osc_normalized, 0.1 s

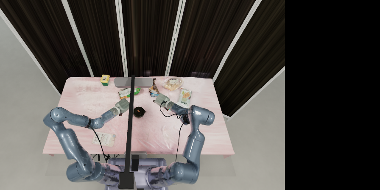R 495 -164 201, 0 0 -100, 54 84 0, 98, tips -36 57 141, -43 145 140, -42 70 87, -53 73 70, -68 73 59. L 426 97 218, 11 4 -99, 67 -74 5, 64, tips -3 78 132, 10 130 144, 20 71 92, 35 74 76, 51 71 68. Camera -116 -31 1247, 55 1 -83, 4 -100 2

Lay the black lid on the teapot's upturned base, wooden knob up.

[0.000, 0.000, 0.000, 0.000, 0.000, 0.000, -0.93, 0.000, 0.000, 0.000, 0.000, 0.000, 0.000, 0.000, 0.000, 0.000, 0.000, 0.000, 0.000, 0.000, 0.000, 0.000, 0.000, 0.000, 0.000, 0.000, 0.000, 0.000, -0.37, 0.000, 0.000, 0.000, 0.000, 0.000, 0.000, 0.000, 0.000, 0.000, 0.000, 0.000, 0.000, 0.000, 0.000, 0.000]
